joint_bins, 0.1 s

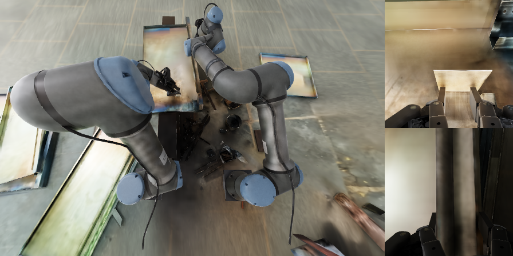R joints -69 -148 -48 -49 105 20, 897 22 281, 29 39 -87, 12 -92 -37, 51. L joints -73 -115 -112 -55 47 106, 579 108 236, 6 -69 -72, -100 -9 0, 31. Camera 65 13 948, 33 0 -94, 1 -100 1

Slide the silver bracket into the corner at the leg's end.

128 128 128 128 128 128 30 126 127 130 126 128 129 89
